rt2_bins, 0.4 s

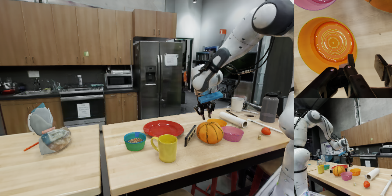R 485 -210 86, -13 -22 -97, 49 83 -25, 36. Camera -43 649 451, 79 -57 -24, -59 -81 -1

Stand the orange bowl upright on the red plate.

0 122 120 111 128 129 128 150
